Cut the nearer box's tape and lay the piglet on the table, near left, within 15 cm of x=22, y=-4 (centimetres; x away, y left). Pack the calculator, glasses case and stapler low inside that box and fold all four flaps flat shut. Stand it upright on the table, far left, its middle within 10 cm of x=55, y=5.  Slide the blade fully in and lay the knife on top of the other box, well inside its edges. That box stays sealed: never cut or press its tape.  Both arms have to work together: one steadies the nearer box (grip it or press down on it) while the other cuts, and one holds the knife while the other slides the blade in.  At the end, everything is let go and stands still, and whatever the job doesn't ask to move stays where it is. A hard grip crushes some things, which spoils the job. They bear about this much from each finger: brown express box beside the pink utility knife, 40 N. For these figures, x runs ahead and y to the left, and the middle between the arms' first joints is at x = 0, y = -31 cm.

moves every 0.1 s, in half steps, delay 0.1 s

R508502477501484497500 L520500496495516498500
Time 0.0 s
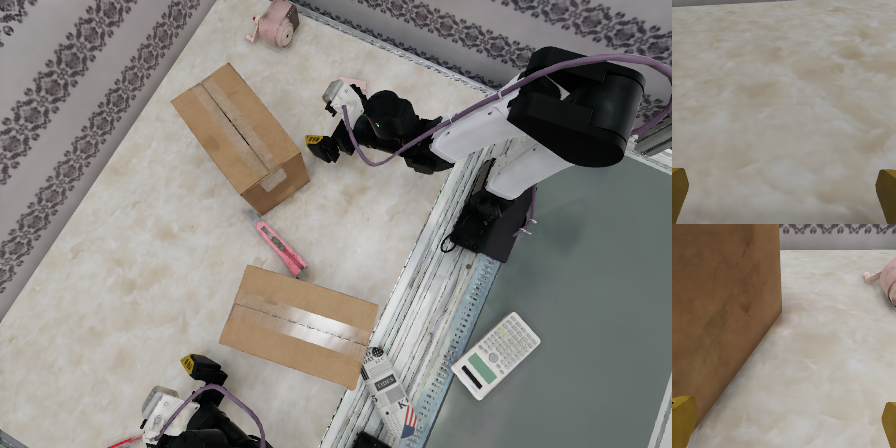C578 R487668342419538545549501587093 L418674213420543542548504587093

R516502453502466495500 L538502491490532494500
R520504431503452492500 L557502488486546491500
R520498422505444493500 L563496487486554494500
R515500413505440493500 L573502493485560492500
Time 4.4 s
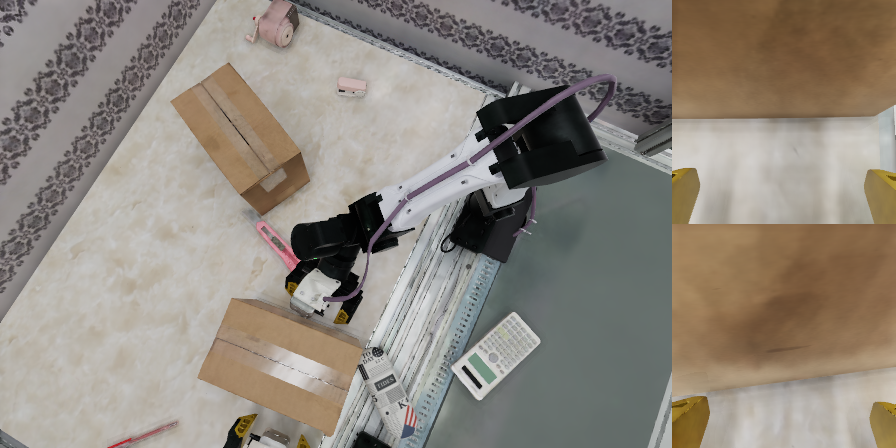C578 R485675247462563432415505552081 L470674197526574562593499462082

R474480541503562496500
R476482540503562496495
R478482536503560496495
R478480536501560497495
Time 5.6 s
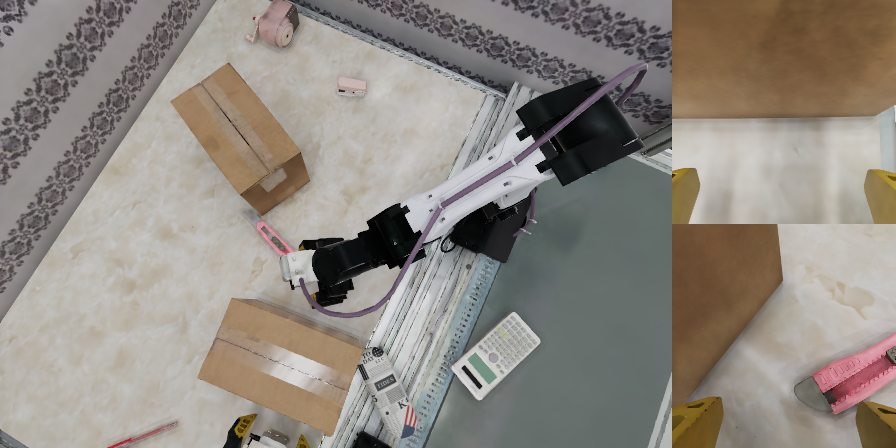C578 R480674261435574483481506598066 L470674197525574562593500462082

R487486539506564494500
R490498541507564492495
R496504543509564491500
R500508543510562493500
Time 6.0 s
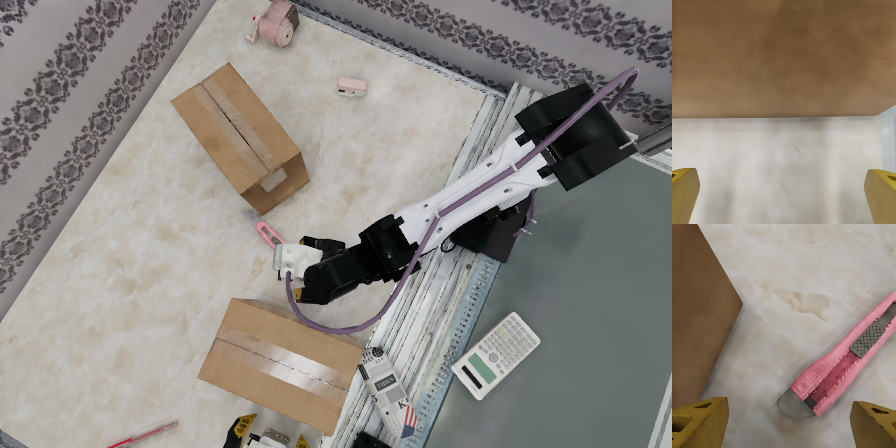C578 R477672264434575501508505600060 L470674197525574562593500462082

R503506539511560494500
R504504534511550494500
R501504527510540497500
R497504520510532497500
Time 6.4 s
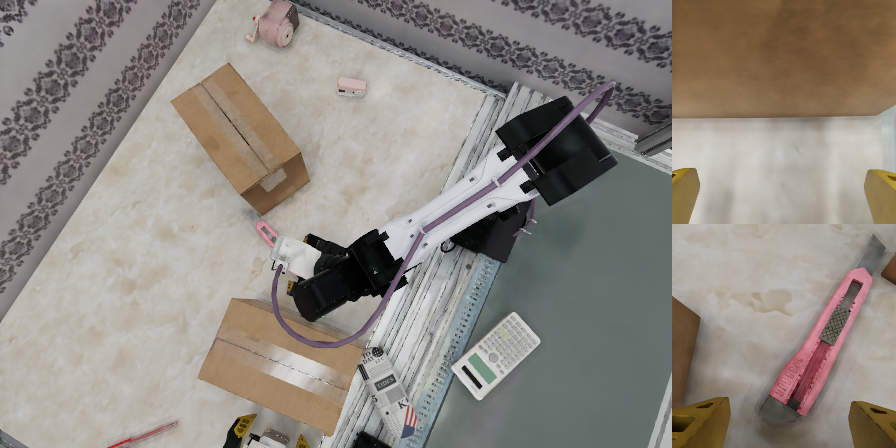C578 R476673268440578518532503595059 L470674197525574562593500462082

R495504512510526497500
R496500509509520500500
R499496512509514500500
R502494512509510500500
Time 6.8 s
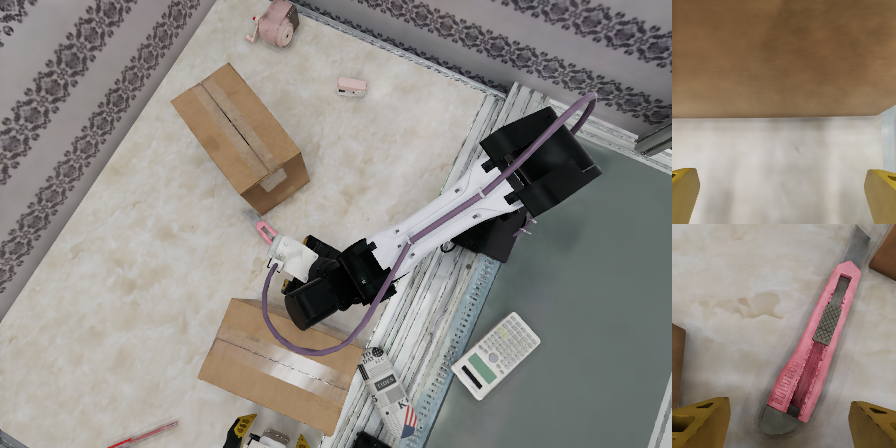C578 R475675268443578524541502591059 L470674197525574562593500462082

R501494511509508500500
R500492509509506500500
R498492510510506502500
R500494509509504500500
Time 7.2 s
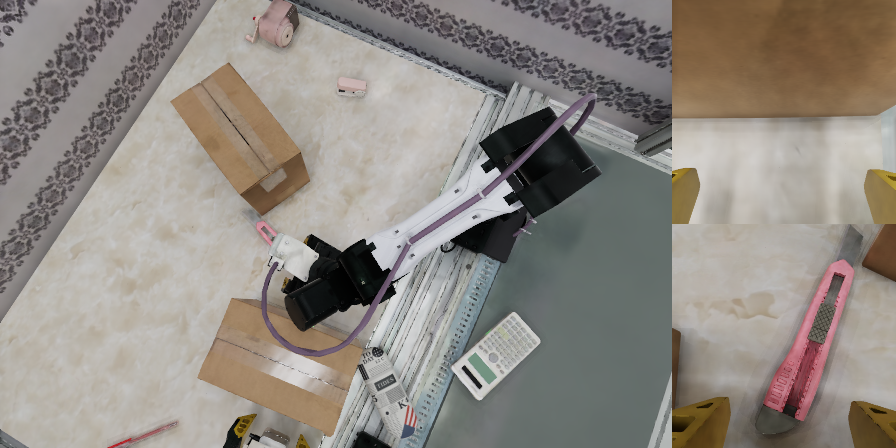C578 R475674269443578526543502590059 L470674197525574562593500462082

R501498506506504499500
R502502504
hold
hold
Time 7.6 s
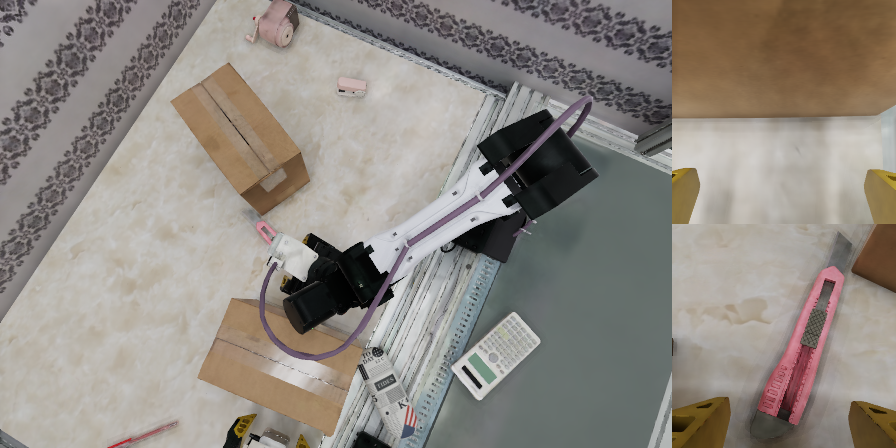C578 R475674269444577529545499589059 L470674197525574562593500462082

hold
hold
R483512493496484502500
R467526488495472503500
R469548494493476504500
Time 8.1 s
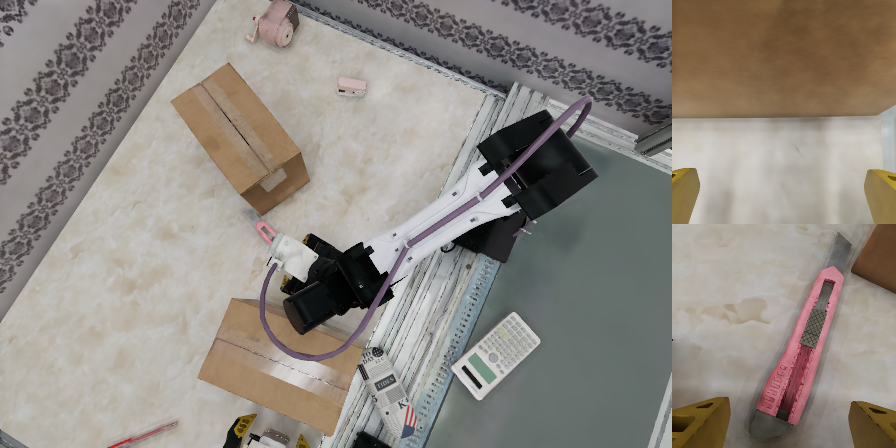C578 R475674269444577530545498589059 L470674197525574562593500462082

R484570499493484499500
R495572503495490498500
R496562497493492499500
R495552496493494499500
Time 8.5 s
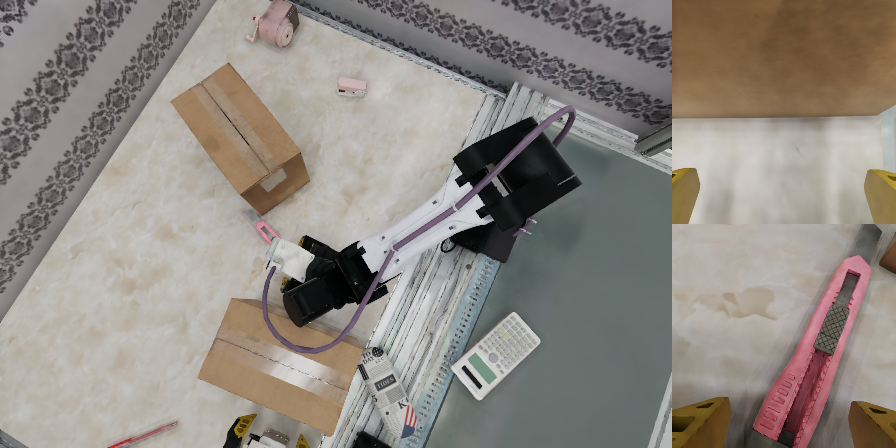C578 R473683270442577526538497592059 L470674197525574562593500462082

R498550496493494499500
R502540499495494498500
R505530502494494497500
R503518501494496497460
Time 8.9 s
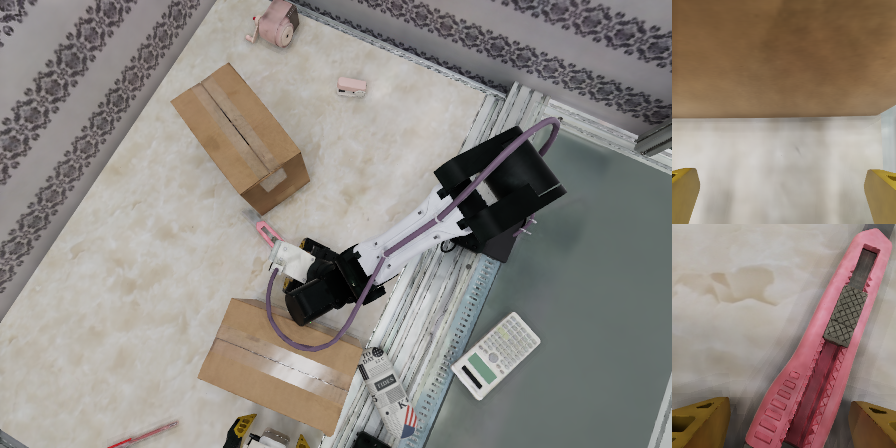C578 R473688269442577526538497592059 L470674197525574562593500462082

R504518500494496497460
R505518502494494497461
R505518502494496497466
R508518503495496496466
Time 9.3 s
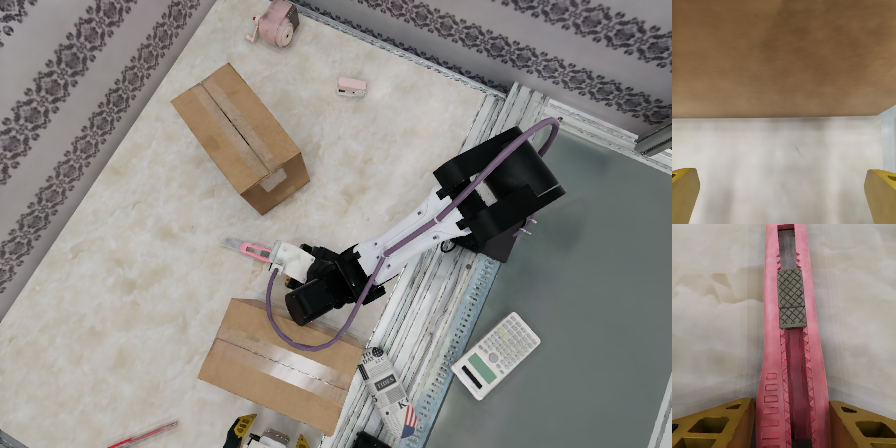C578 R473688269442577526538497593034 L470674197525574562593500462082

R512520505498496492466
R518506509501494488490 L503500501499498498500
R524490512501494486490 L503498501
R527460513507490483490 L515494510500494496500
R527430513511486483490 L527490517499492494500
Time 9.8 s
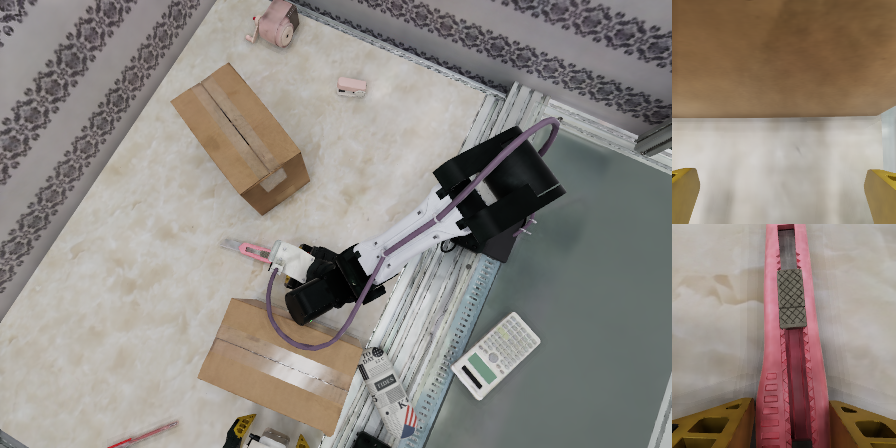C578 R473688270443578526537497593034 L470674197524574562593500463082

R519430510510488488490 L527492517501494493500
R513414502514478493490 L527488522502492495500
R512408498523470492490 L530488527503490492500
R517396498531462490490 L530488536503488494500
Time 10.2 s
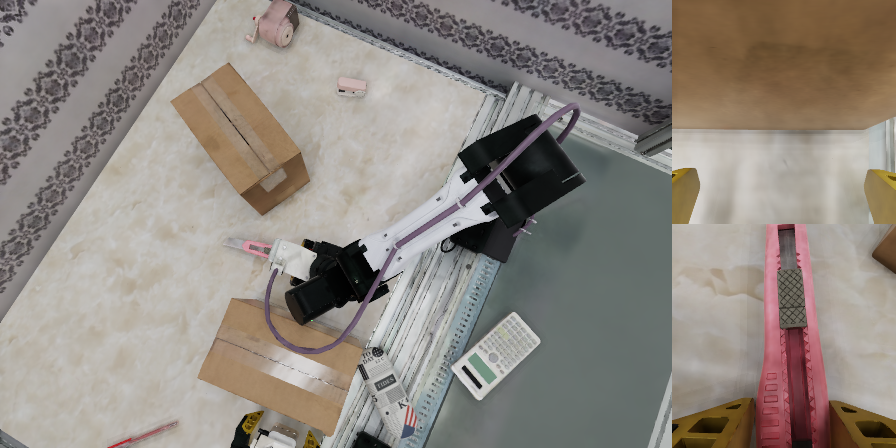C578 R476682271447580528532489594034 L474673199524575562593500464082

R519388497534460491490 L520488542503482494500
R524386499538458491490 L512490548503468492500
R527388504542460489490 L509492552504454491500
R529390507544460488490 L506492554503444494500
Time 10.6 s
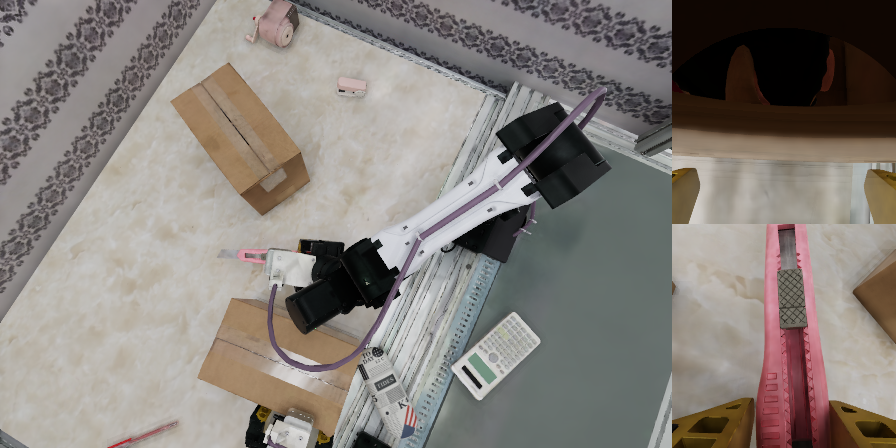C578 R479668269446579529511473596034 L480671205521575562595499470082

R530390509544460488490 L499490553504436495500
R533390512544460488490 L488490554504434498500
R533388512542460489490 L479488554505430502500
R533388512542460489490 L474484559509430504500
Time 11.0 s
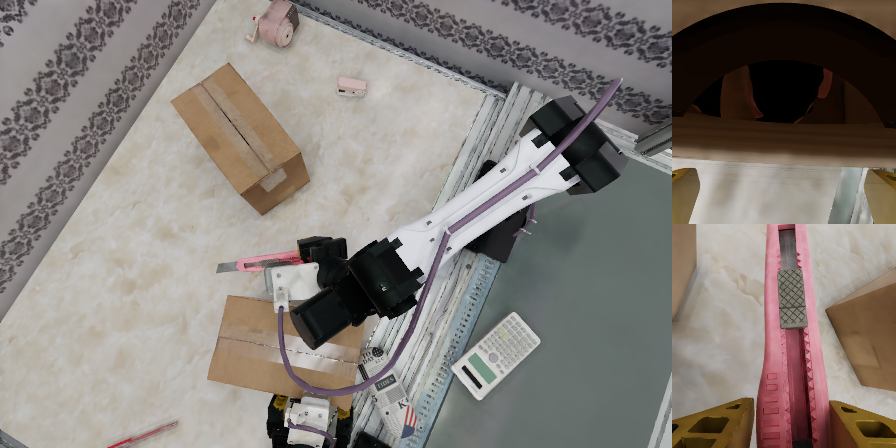C578 R481657268445577532493457590034 L486671211510575566599499486082

R533390512542460489490 L469478562513430507500
R535392511542460489490 L468474567516430505500
R538396512544460488490 L465470571520430508500
R538398512544460488490 L469470575520434508500
